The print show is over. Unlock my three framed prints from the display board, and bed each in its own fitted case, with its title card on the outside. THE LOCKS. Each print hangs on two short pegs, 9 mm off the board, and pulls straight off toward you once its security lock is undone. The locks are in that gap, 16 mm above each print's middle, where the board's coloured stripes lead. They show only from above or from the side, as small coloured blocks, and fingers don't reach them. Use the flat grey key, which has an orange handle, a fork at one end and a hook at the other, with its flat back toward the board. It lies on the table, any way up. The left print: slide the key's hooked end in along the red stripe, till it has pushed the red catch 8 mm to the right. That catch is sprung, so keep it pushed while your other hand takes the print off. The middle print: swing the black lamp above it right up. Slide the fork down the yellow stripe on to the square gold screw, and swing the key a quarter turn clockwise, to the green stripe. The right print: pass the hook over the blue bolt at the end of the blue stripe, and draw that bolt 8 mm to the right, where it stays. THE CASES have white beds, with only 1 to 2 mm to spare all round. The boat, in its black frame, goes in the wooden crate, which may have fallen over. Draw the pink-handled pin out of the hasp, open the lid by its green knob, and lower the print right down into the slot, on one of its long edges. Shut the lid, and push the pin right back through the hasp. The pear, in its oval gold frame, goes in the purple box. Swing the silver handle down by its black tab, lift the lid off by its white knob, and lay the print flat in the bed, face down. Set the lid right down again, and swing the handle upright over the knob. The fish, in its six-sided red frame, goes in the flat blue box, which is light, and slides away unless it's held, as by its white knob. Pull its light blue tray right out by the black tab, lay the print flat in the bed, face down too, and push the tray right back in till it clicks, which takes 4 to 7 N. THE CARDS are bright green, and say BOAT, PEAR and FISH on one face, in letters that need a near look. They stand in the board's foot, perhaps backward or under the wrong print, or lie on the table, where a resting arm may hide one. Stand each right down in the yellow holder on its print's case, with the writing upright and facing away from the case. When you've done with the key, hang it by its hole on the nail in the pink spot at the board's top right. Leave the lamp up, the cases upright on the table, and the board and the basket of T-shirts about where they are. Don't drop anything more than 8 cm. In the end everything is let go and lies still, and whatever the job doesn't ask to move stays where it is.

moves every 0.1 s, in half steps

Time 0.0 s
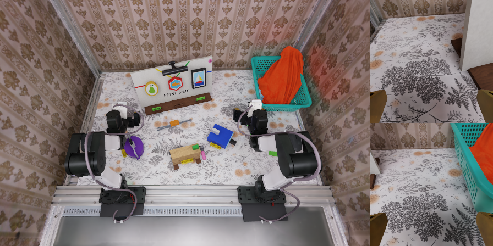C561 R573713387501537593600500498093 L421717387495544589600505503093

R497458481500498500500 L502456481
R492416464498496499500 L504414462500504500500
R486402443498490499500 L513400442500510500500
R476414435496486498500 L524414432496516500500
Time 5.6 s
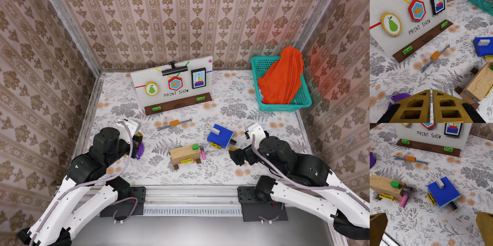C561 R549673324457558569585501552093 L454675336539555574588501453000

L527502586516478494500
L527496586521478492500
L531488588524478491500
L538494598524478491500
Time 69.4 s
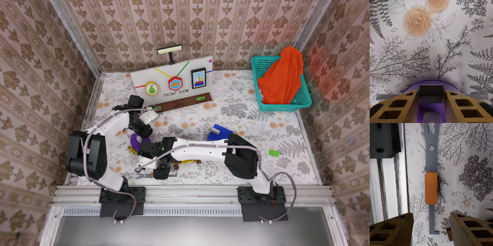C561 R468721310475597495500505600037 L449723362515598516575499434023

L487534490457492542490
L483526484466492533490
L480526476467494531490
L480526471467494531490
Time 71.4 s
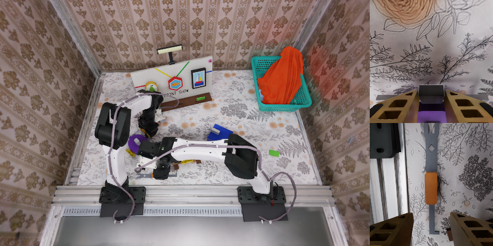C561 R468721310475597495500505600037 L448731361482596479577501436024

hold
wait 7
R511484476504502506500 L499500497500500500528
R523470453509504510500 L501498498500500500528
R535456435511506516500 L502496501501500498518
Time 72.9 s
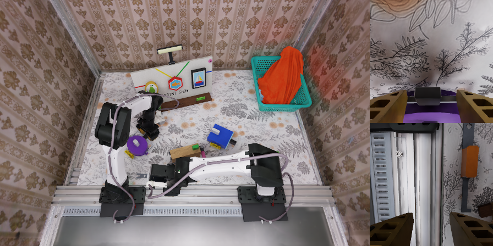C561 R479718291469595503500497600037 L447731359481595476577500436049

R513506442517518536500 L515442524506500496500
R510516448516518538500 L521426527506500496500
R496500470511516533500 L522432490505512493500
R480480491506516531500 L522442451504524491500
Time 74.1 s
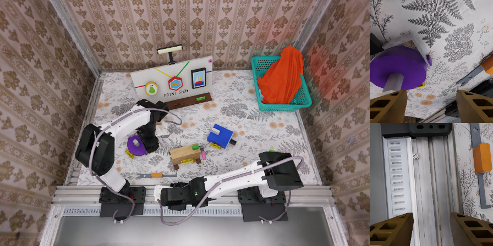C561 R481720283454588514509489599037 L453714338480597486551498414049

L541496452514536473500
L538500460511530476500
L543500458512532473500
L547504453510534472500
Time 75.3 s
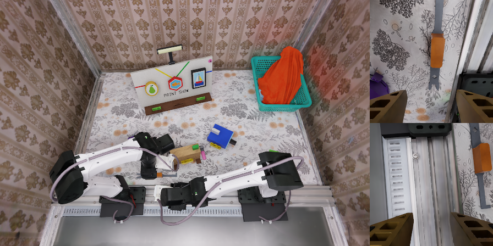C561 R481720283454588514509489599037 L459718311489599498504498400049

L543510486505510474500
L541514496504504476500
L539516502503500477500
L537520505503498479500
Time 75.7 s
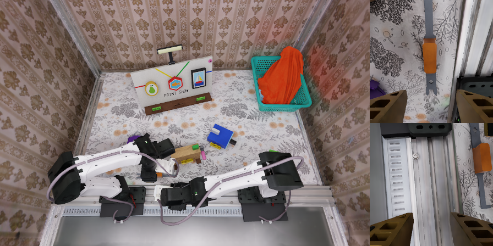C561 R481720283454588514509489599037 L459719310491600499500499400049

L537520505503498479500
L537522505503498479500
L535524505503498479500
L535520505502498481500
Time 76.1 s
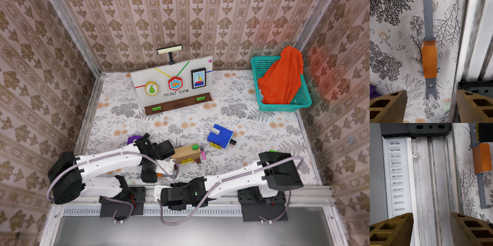C561 R481720283454588514509489599037 L459722309491600499500499400049

L537512505502498481500
L539508506502498481500
L535508505502498481500
L535506505501498483500
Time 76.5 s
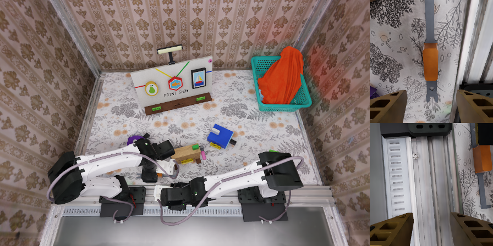C561 R481720283454588514509489599037 L460723310493600500501500400049

L533506504501498483500
L531504505500498485500
L524504504501500487500
L515502505501500492500
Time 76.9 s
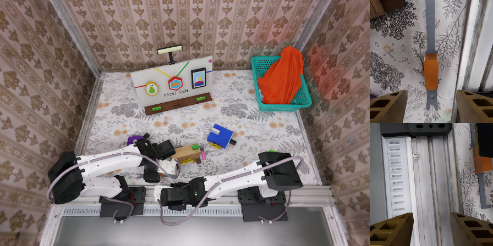C561 R481720283454588514509489599037 L463723310498600500501500400049

L509502504
L504500502
hold
hold
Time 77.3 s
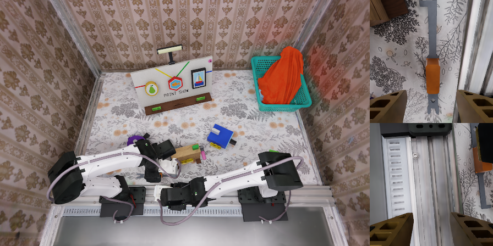C561 R481720283454588514509489599037 L464723310500600500501500400049

hold
L496514500
L494530499
L494538499
L499536502
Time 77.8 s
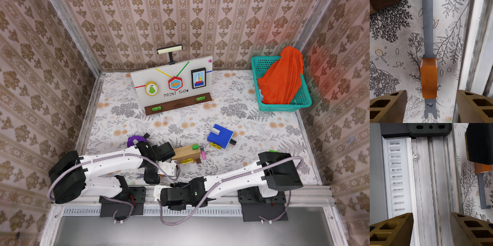C561 R481720283454588514509489599037 L462728309499600499501499400049

L506528507
L508518508
L508516508
L504516506
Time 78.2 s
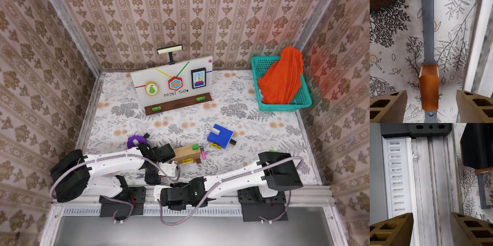C561 R481720283454588514509489599037 L463731309500600500501500400049

L502518505
L500518504
L500518504
L500512504
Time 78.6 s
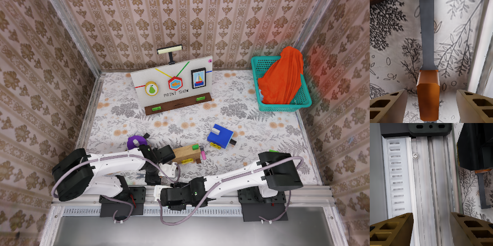C561 R481720283454588514509489599037 L463734309500600500501500400049

L502508505
L502502505
L500502504
L498502504
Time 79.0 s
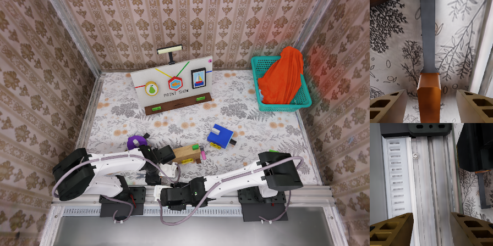C561 R481720283454588514509489599037 L463734310500600500501500400049

L498502504
L498502504
hold
hold
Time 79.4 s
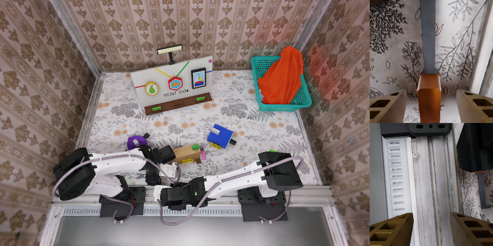C561 R481720283454588514509489599037 L463735310500600500501500400049

hold
L499500502500502500460
L499500502500502500460
L499500502500502500478
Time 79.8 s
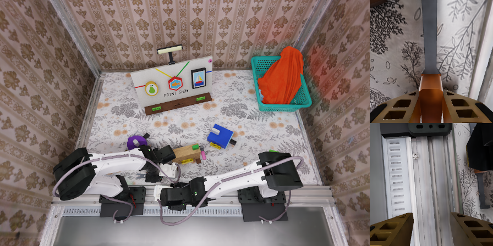C561 R481720283454588514509489599037 L463735310500600500500500400018

L499498502500500500492
L499498502500500500492
L500498500500500500492
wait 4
L500474500
L500450500
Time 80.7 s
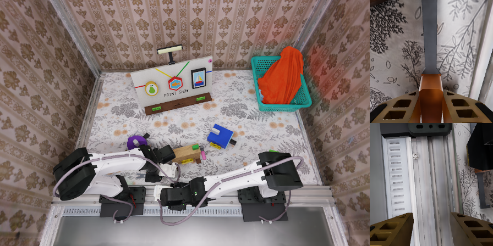C561 R481720283454588514509489599037 L463734310500600500500500400018

L503422499
L503404499
L494432493
L483468488495498507490
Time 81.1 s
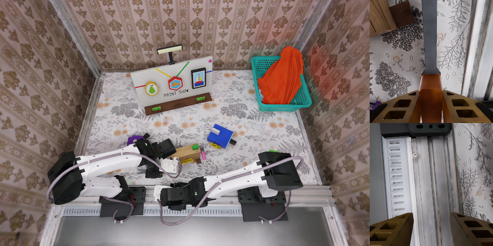C561 R481720283454588514509489599037 L466723312503600502500502400018

L478496486494498508490
L483500488495498507490
L489504491
L489508491
L489510491
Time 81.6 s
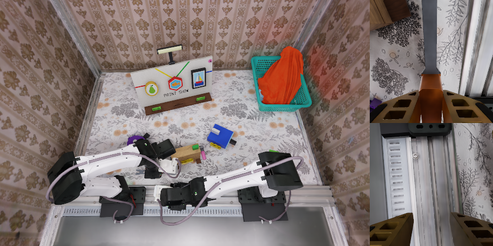C561 R481720283454588514509489599037 L464723311501600501500501400018

L489514491
L492526492
L494536493
L499534497
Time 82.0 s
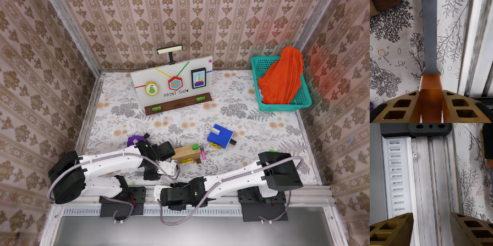C561 R481720283454588514509489599037 L462727309498600499500499400018

L506530501
L509524504
L507524503
L506524501
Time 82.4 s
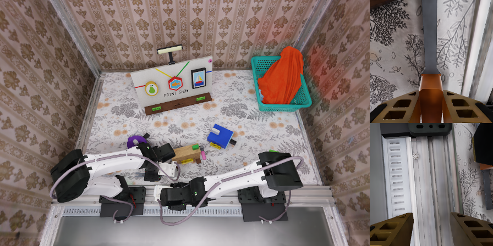C561 R481720283454588514509489599037 L462731309499600499500499400018

L506520501
L505520502
L505520502
L505518502
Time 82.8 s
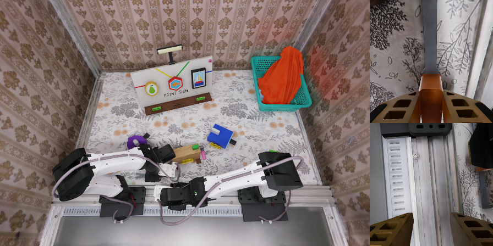C561 R481720283454588514509489599037 L462734310499600499500499400018

L504512502
L504506502
L504504500
L503504499
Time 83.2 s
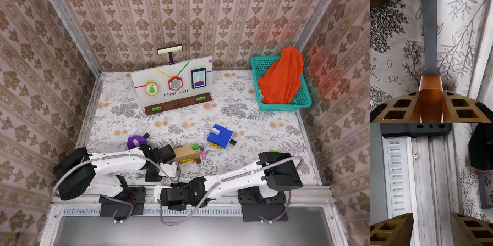C561 R481720283454588514509489599037 L463734310499600500500500400018

hold
hold
hold
hold
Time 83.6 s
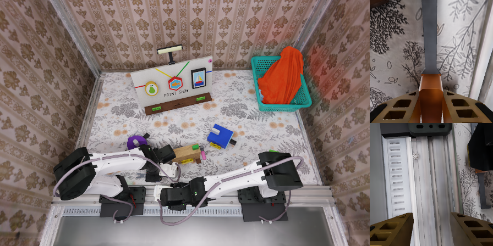C561 R481720283454588514509489599037 L463735310500600500500500400018

hold
hold
R503502479504494500500 L501498498500500500533
R504504460507486499500 L499498497500500500533
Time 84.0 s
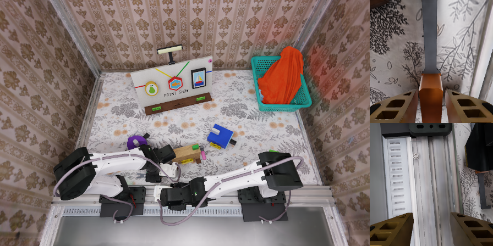C561 R481720282454588514508489599037 L463735310500600500500500400037

R505504465507488499500 L498496499500500500523
R504504480507494499500 L498496499
R504502502507500499500 L500466500
R503500508507502499500 L500438500
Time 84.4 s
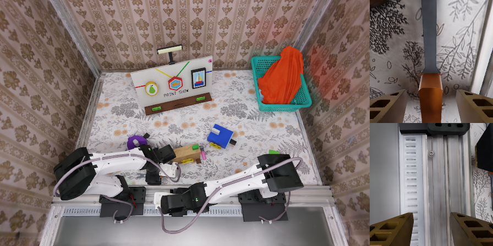C561 R482720277454588512503489599037 L463734310499600500500500400049

R501500507507502499500 L500416500
R501500507506502501500 L500414500
R499498506506500501500 L491438491498500519500
R500498504 L484460486497500536500
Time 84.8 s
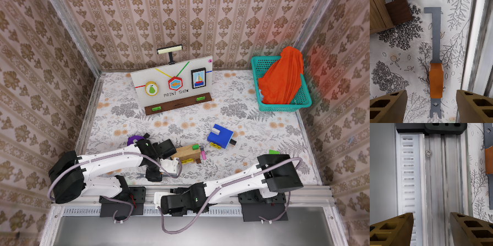C561 R482721278454588514504487599037 L466723311500600500500500400049

L485472489497500547500
L485476495501498551500
L483472503505498553500
L482470505507498553500
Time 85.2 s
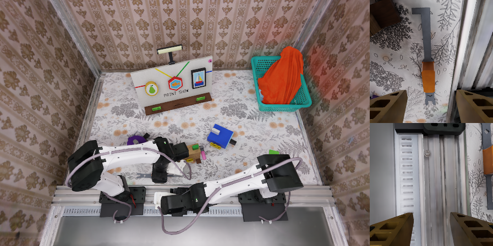C561 R482720278454588515504485599037 L468722309480598497500497400049

L475480507508500541500
L467490505509500530500
L461494505506500520500
L463500503505502518500
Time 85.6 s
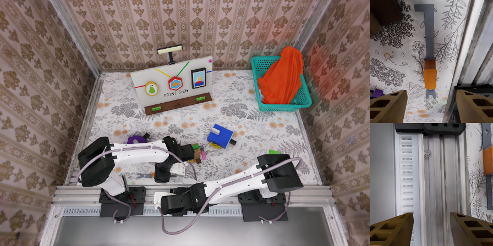C561 R482720278454588515503485599037 L468722309472596497502498400049

L462506503505502518500
L465508504504502515500
L473506508506502511500
L481502509507504510500
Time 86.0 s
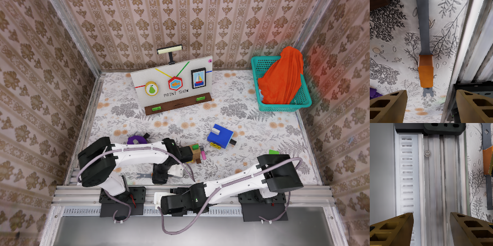C561 R482720278454588515503485599037 L465724308469595496502497400049

L485498509508504508500
L487496510508504508500
L486496511508504508500
L486496511508502508500
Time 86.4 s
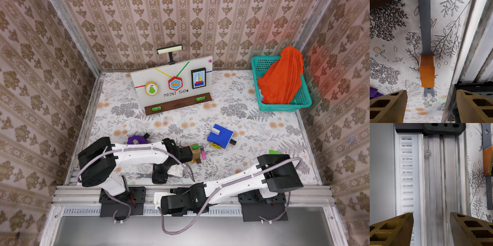C561 R482720278454588515503485599037 L465724309468595498501498400049

L487496510506502507500
L489496504502502505500
L491498500
L490498498
